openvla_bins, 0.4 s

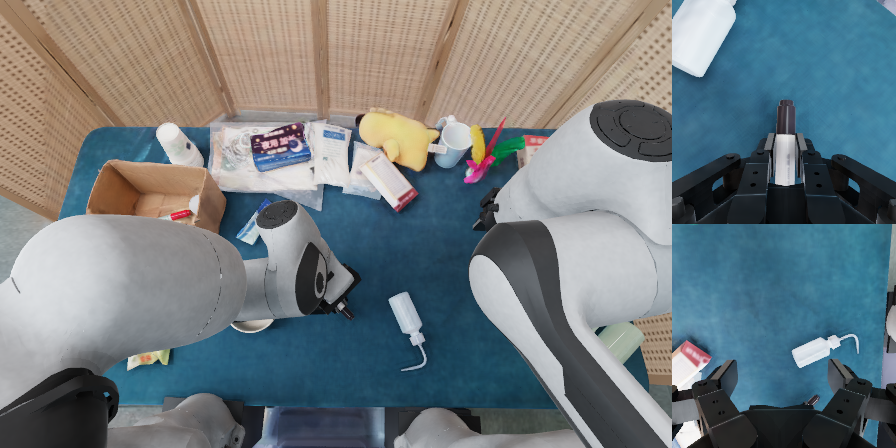R 237 44 584, 1 36 93, -7 93 -36, 76. L 5 177 808, 30 59 75, -70 67 -25, 16. Camera 861, 0 -36 -93

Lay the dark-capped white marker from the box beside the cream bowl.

128 128 128 128 128 128 229 128 131 135 128 128 128 1
